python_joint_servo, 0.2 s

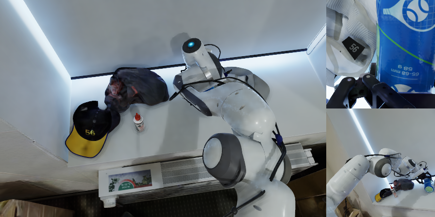R joints -17 67 29 -63 -54 124 3, 792 -56 28, 11 -29 -95, -33 89 -31, 76. Camera 178 139 985, 45 0 -89, -1 -100 -1
arm.servo_j([-0.303, 1.172, 0.503, -1.091, -0.935, 2.169, 0.052])
arm.gripper.move(0.076)

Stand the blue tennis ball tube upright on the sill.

arm.servo_j([-0.304, 1.172, 0.503, -1.091, -0.932, 2.171, 0.052])
arm.gripper.move(0.036)
